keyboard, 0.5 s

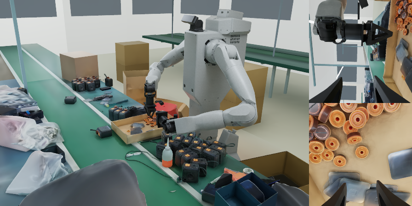R -33 802 1934, 1 100 -1, 33 -1 -94, 40. L 21 708 1719, -34 -1 94, 1 100 1, 42. Camera 902, 0 34 94, 100 0 0

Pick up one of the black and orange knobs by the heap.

R> d4 f16 q1 x1 L> a4 f3 w7
